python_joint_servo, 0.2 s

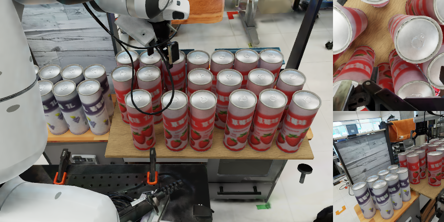R joints -3 21 -10 -114 6 138 29, 603 -127 315, 4 1 -100, 71 70 3, 88. Camera -131 -209 908, 66 6 -75, 5 -100 -4
arm.servo_j([-0.049, 0.369, -0.172, -1.992, 0.106, 2.403, 0.507])
arm.gripper.move(0.088)

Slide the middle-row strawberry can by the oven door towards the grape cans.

arm.servo_j([-0.099, 0.407, -0.182, -1.978, 0.106, 2.383, 0.429])
arm.gripper.move(0.089)
